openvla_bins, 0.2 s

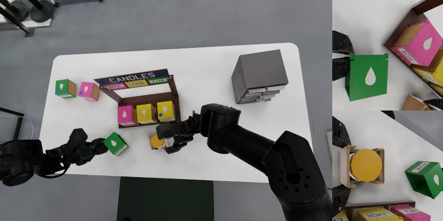R -11 130 849, -50 35 79, -22 -94 27, 62. L -253 146 874, 52 -10 85, 66 68 -32, 3. Camera 861, -15 -24 -96

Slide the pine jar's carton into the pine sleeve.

129 129 128 128 128 128 148 143 127 126 134 137 143 0
